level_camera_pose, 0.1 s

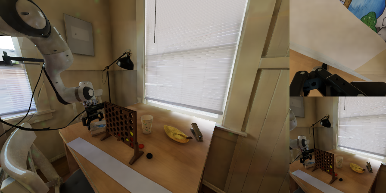R -371 406 674, 14 99 -8, -54 1 -84, 88. Camera 415, 0 23 97, 100 -1 0
R407602419514599492446501416088

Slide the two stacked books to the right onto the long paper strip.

R409601416515599491446500416088
